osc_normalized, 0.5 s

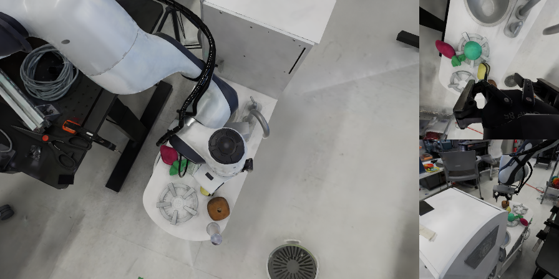R 702 -17 135, 5 2 -100, 88 47 5, 74. Camera 702 -129 1021, -10 19 -98, 89 46 0

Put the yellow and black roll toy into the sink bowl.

[-0.058, -0.169, -0.056, -0.016, 0.027, -0.086, -0.68]
